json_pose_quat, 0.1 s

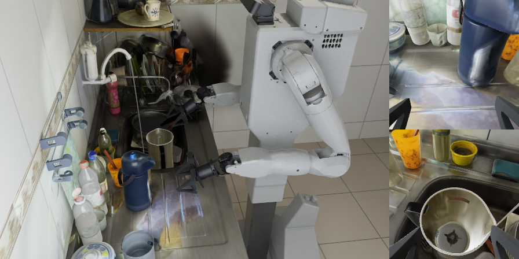R 447 -214 172, 83 26 -50, 32 -94 5, 74. L 441 238 172, 92 -1 -39, -2 -100 -1, 89. Camera 491 1336 1174, -9 -82 -56, -99 10 0
{"right": {"position": [0.447, -0.214, 0.172], "rotation": [0.060, -0.852, -0.155, -0.496], "gripper": 0.074}, "left": {"position": [0.441, 0.238, 0.172], "rotation": [0.000, -0.833, 0.011, -0.553], "gripper": 0.089}}

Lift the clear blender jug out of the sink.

{"right": {"position": [0.450, -0.207, 0.163], "rotation": [0.079, -0.855, -0.228, -0.460], "gripper": 0.066}}
